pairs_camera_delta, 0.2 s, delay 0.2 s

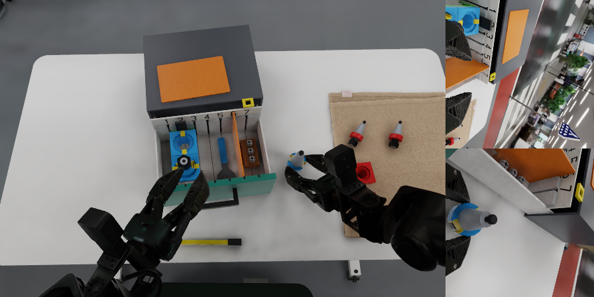R 184 38 867, -37 -37 85, 87 -46 18, 45. L -59 47 667, 42 -72 55, 84 8 -53, 45. Camera 850, -1 -39 -92

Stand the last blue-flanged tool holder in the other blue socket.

R: position x=+1 y=-13 z=-28 rotation rx=-0.2 ry=-0.3 rz=+0.0 grip=-45 | L: position x=+5 y=+4 z=-33 rotation rx=+7.6 ry=+15.5 rz=+3.2 grip=+1
